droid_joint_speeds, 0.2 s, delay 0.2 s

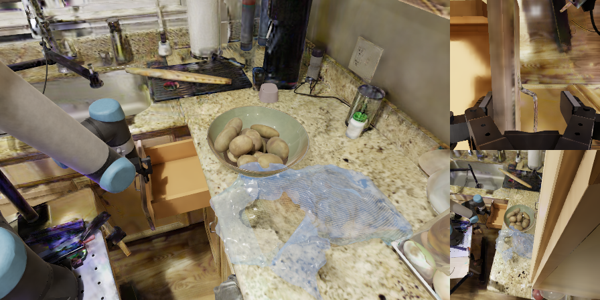R joints -157 -75 144 -159 -90 126, 275 260 -67, 1 0 -100, -97 23 -1, 62. Camera 259 -353 606, 36 62 -70, 86 -50 0

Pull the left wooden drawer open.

[0.11, -0.04, 0.08, -0.03, 0.00, 0.11, 0.27]
